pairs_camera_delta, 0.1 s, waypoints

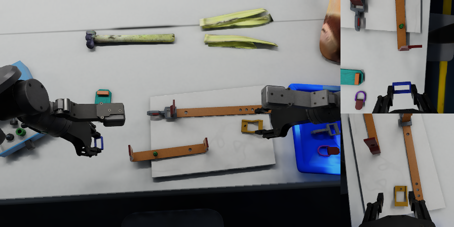R 227 20 730, -55 19 82, 6 -96 26, 47. L -181 72 707, 29 37 88, 14 90 -42, 33. Camera 850, 0 -28 -96

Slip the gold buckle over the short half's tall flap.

R: position x=+31 y=+4 z=+31 rotation rx=-0.5 ry=-0.1 rz=+1.2 grip=+1 | L: position x=+32 y=+6 z=-16 rotation rx=-0.6 ry=+0.6 rz=-0.2 grip=-11
